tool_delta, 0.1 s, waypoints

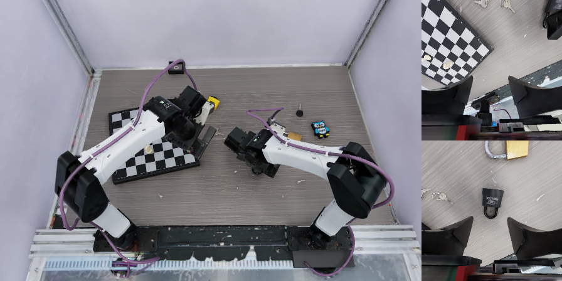R 142 879 414, 30 82 49, 85 0 -53, 82. L -91 782 419, 18 94 28, 85 0 -53, 82. Camera 953, -2 87 49, 100 3 0

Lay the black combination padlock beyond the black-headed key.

R499501503498499499501 L500500500501499500501
